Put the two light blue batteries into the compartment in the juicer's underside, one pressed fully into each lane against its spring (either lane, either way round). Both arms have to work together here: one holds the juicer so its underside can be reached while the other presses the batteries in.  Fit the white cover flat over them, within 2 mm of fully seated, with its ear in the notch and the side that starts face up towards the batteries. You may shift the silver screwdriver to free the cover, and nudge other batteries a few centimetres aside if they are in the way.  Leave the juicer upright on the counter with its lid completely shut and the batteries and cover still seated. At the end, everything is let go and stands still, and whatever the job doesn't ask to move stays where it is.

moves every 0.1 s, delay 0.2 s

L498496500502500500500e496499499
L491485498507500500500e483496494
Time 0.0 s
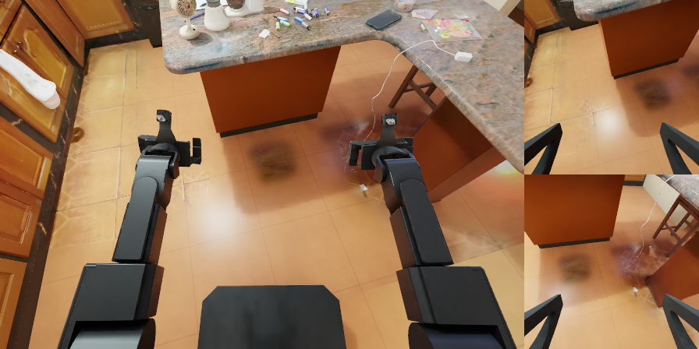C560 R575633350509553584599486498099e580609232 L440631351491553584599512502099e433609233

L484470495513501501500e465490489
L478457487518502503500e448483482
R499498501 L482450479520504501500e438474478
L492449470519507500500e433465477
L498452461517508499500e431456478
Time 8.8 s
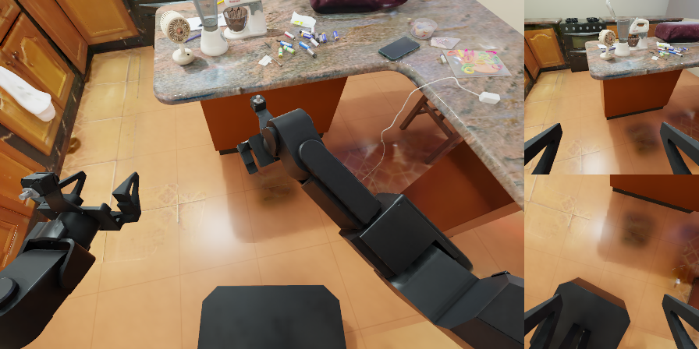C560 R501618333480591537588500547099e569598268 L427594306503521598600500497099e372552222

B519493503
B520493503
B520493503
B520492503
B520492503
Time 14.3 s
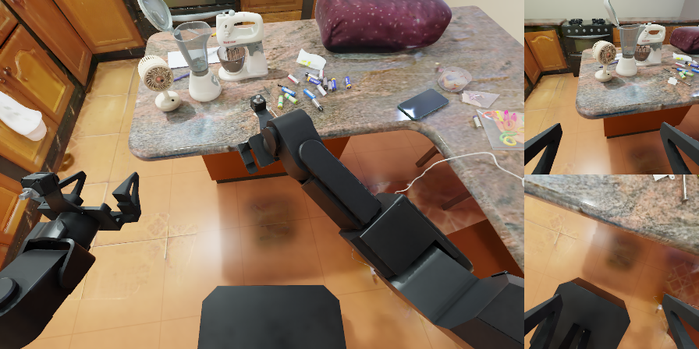C561 R500619330480591537589500546099e567599264 L426595304504521598600500496099e369553221

B520493503
B520492503
B519492503
B519492503
B519492503
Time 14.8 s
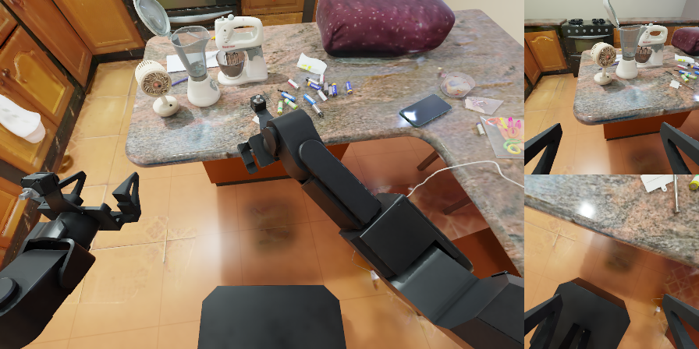C560 R501618333480591537588500547099e569598268 L427594306503521598600500497099e371552222

B519493503
B520493503
B520493503
B520493503
B520492503
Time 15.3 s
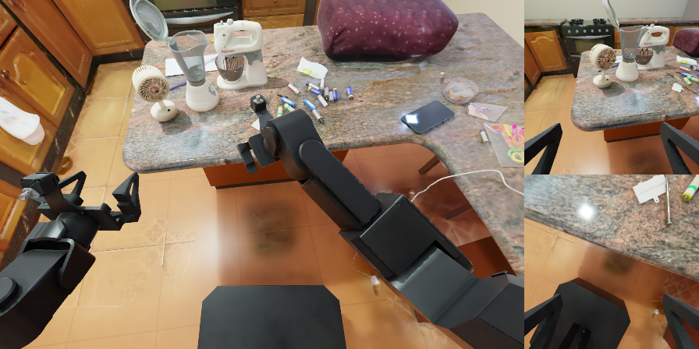C560 R501617332480591537589500546099e569597266 L427593305503521598600500497099e371551221

B520492503
B519492503
B519492503
B519493503
B520493502
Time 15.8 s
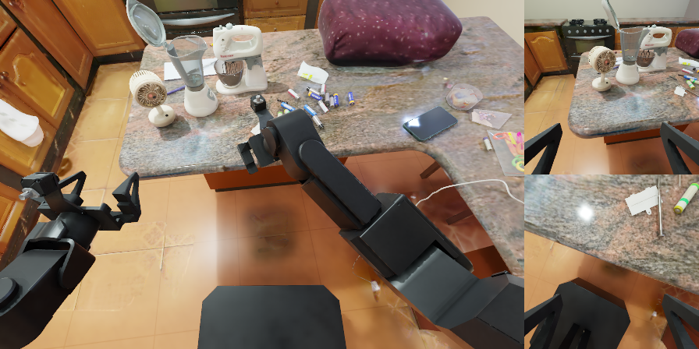C560 R498620331480591537588500547099e566601266 L424597304503521598600500497099e369554220

B520493502
B520493503
B520492503
B519492503
B519492503
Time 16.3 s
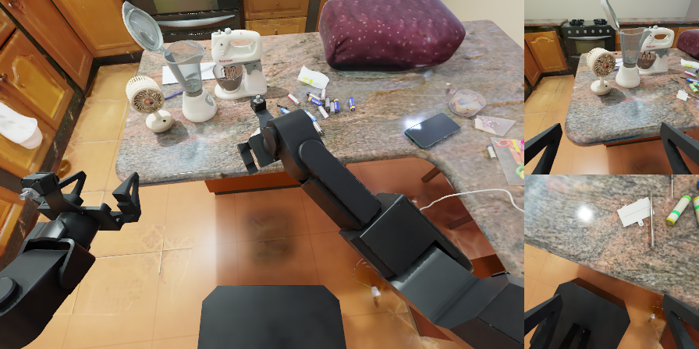C560 R500620336480591537588500547099e568601271 L426597310503521598600500497099e370554225

B519492503
B519493503
B520493503
B520493503
B520492503
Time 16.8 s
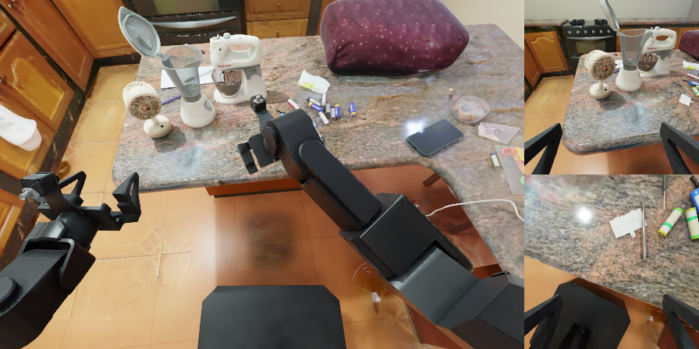C560 R502619333480591537589500546099e569600267 L427596306504521598600500496099e371553223

B520492503
B520492503
B519492503
B519493502
B519493502
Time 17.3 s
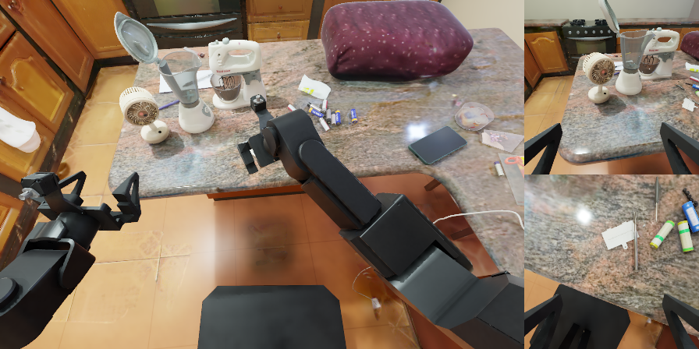C560 R502619332480591537588500547099e570599267 L428596305503521598600500497099e373553221

B519493503
B520493503
B520492503
B515494502
B510495501
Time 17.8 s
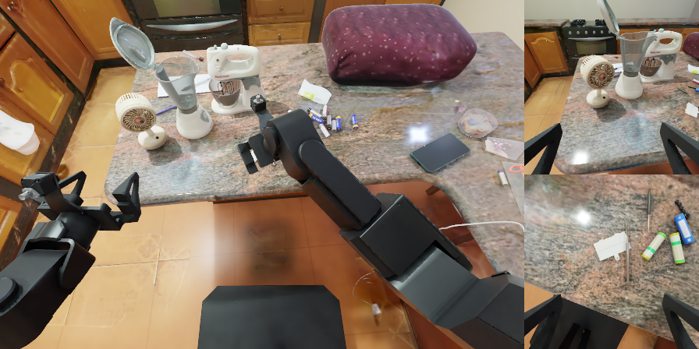C560 R502618333480591537588500547099e570598268 L428594307503521598600500497099e372552222

B505496501
hold
hold
hold
hold
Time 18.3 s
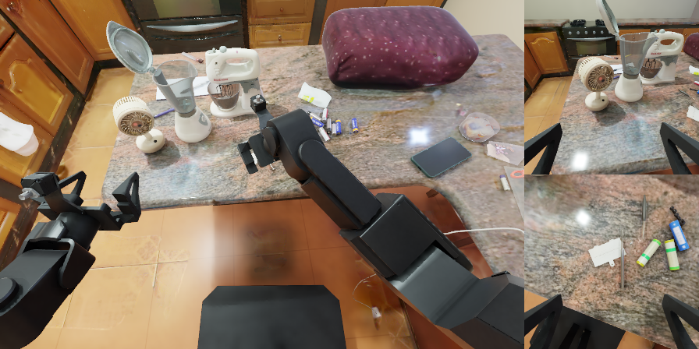C560 R501619331480591537589500546099e568599266 L427595305504521598600500496099e370553221

R500507500e500507500 L500507500e500507500
R500514500e500514500 L500514500e500515500
R501521498e500521500 L500520500e500521500
R499520501e500522500 L501522500e500523500
R499520500e500522500 L500523500e501524500
R499518500e500520500 L500521501e501522500
R499516500e500518500 L500519501e501520500
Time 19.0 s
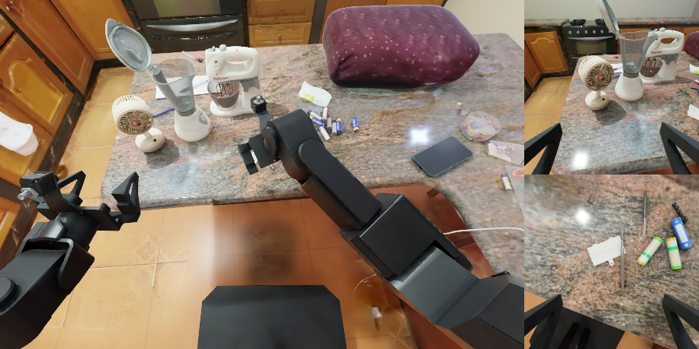C560 R501620331481591536589500546099e568600266 L427596305504521598600500496099e370553222

R499514500e500516500 L500516501e501517500
R499512500e500514500 L500514500e501515500
R499510500e500512500 L500513500e501513499
R499508500e500510500 L500511501e501512499
R500507498e500508500 L500509500e501509500
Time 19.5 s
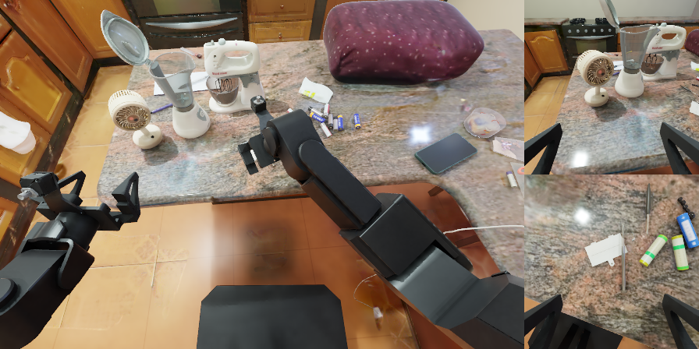C560 R502617333480591537589500546099e569597268 L427593306503521598600500496099e371550222

R500506499e500508500 L500507500e501509500
R500506498e500507500 L500507500e501508500
R500505499e500507500 L500507500e501508500
R501506499e500508501 L500508500e501509500
R500507499e500509500 L501508500e501510500
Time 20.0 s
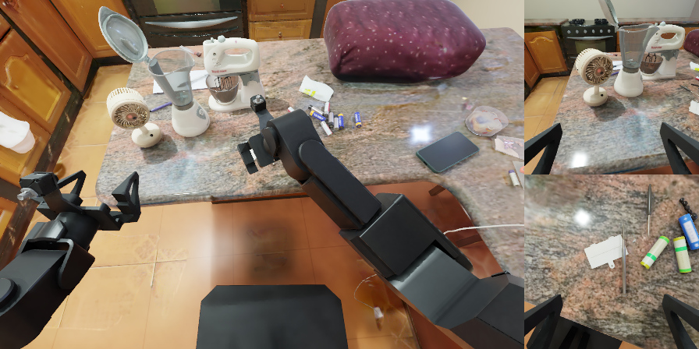C560 R501617333480591537589500546099e569597268 L427592306504521598600500496099e371550222

R500506498e500507500 L500507500e500508500
R500504499e500506500 L500506501e501507500
R500503499e500504500 L499505501e501506500
R500502499e500503500 L500503500e501505500
Re500503500 L500503500e501504500
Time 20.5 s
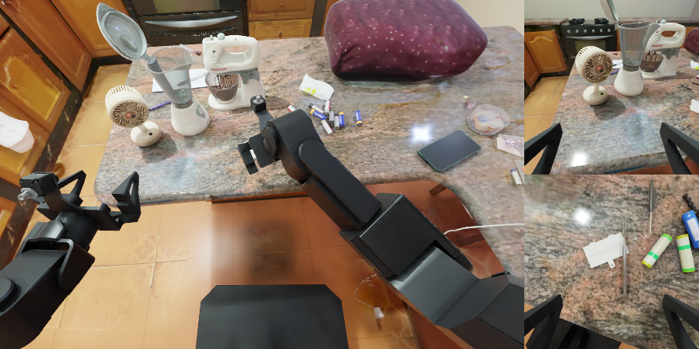C561 R502616330480591537589500546099e569596265 L428592304504521598600500496099e371549220

R500502499 L500503500
R500502499 L501503500
R500502499 L500503500
L501503500
L500502501
L500502500
L499502500
L499502500
L499502501
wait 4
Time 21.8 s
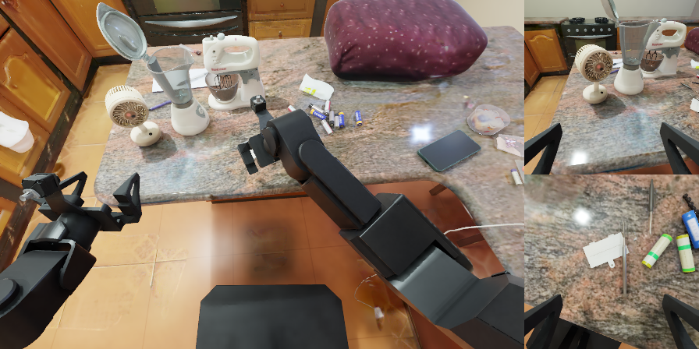C561 R502616330480591537589500546099e569596265 L428593304504521598600499496099e371550220

R501509510500500499460
R502517520500501499460
R505524521498502499460
R504521519498502499460
R503516512499502499472e502495509
R502513507499501500488e503496508
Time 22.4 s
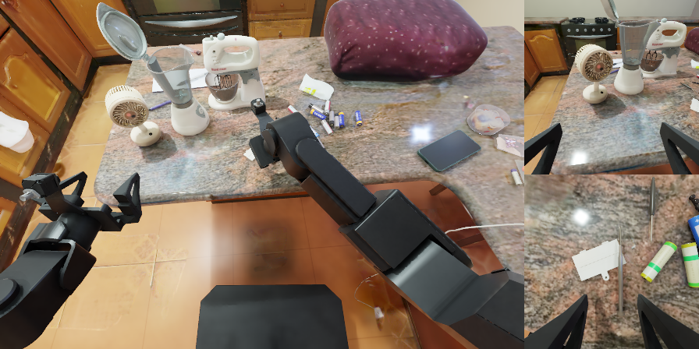C561 R502623335481591537589500546041e569596266 L428593304504521598600499496099e371550220

R502509504
R506510503
R506508502
R507508501
R506508501
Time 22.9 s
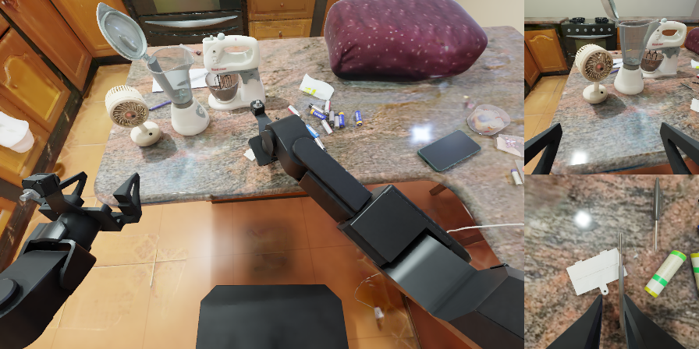C561 R501626337479590537589502546020e569595268 L428593304504521598600499496099e371550220

R507508501
R506508501
R506508501
R505507500
hold
hold
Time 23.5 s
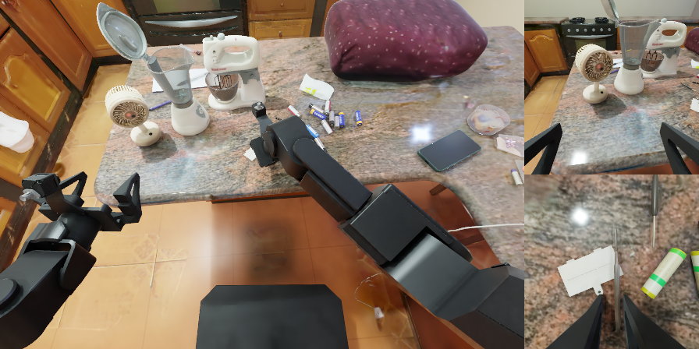C561 R502628337481591536589501546020e569594268 L428593304504521598600499496099e371550220

R501501500500500500480
R501501500500500500480
R499501499500500500493
R497501499
R497501499
